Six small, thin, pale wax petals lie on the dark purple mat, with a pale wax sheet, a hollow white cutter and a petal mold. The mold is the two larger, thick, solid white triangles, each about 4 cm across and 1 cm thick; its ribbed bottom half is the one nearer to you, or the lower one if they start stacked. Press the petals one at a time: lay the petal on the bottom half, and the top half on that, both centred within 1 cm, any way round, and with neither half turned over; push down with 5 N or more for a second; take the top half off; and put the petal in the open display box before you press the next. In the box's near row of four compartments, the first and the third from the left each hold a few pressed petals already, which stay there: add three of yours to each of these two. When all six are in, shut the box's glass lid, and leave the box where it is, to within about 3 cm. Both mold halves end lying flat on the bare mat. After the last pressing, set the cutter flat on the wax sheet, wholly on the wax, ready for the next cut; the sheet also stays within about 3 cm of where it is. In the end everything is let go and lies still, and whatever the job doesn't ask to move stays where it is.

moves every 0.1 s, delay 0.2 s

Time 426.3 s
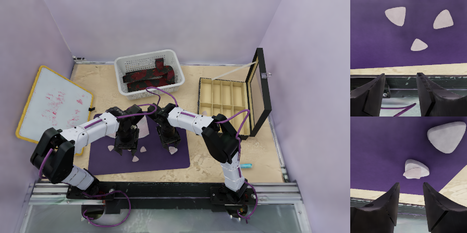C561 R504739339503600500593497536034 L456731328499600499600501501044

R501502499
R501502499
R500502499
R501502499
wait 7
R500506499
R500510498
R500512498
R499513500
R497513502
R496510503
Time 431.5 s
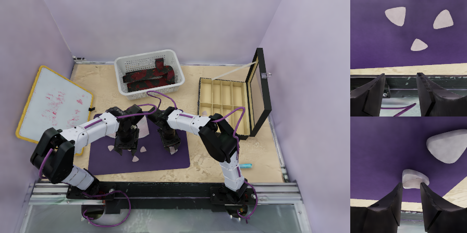C561 R506744338505600500593496536026 L456731328499600499600501501044

R504450510500483502500
R510446514500477503500
R521448522500472503500 L505504500500503499500
R531454528500470503500 L509508500500506499500
R540461536500469503500 L516515500500512499500
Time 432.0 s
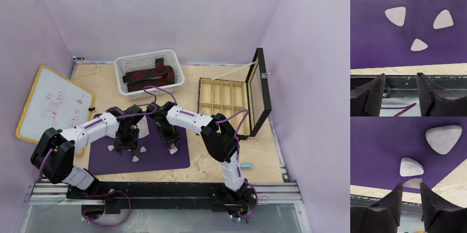C561 R506737341506600499587496549026 L456731328499600499600501501044

R542466541501467503500 L522523499499518500500
R542470544501466504500 L523527499499522500500
R541472544501465505500 L520527500500524499500
R540473545501464505500 L514521502501521498500
R540476545501464504500 L509516502501518498500
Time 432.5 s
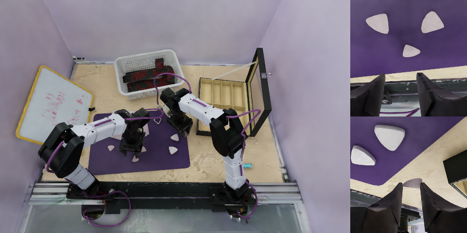C561 R522732355506600498568498574026 L461737328498600497599502487044

R541479546500464504500 L505512499500513499500
R543484547499464503500 L502510497499509500500
R538490540498466502500 L501508495499506500500
R531494533498467502500 L500508494498504501500
R516494519499472503500 L500508494498504501500
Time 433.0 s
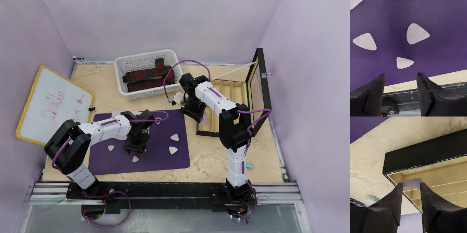C561 R540729374504600500538499592026 L464740330500600500596500472044

R506493511499477503500 L499507493498504501500
R498490505500484503500 L499507494498503501500
R496489503500490503500 L498505495
R495489502501494503500 L500502498
R496489501501497503500
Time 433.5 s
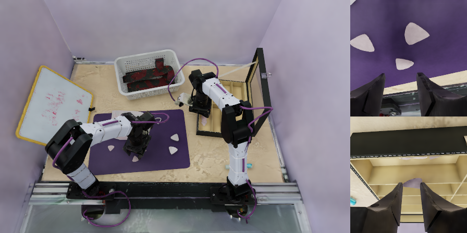C561 R547731381504600498513501599026 L463741329500600499595500469044

R496489501501498503500
R496489500500498503500
R496489501501498503500
R496489501
R498491500
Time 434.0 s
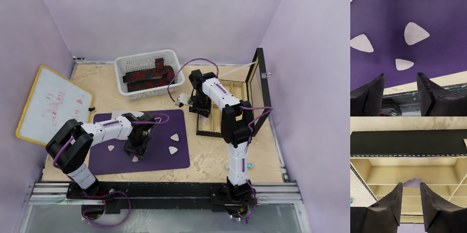C561 R547730381503600498510502599026 L463742329499600499595500469044

R499492500
R500493500
R500494500
R500495501
R500495501
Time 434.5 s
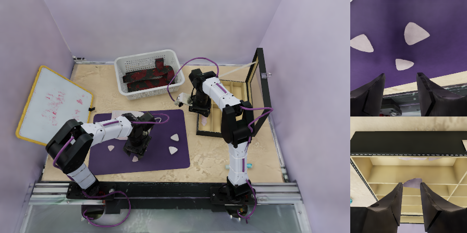C561 R546729381502600498509502600026 L463742329499600499595500469044

R500497500
hold
hold
hold
hold
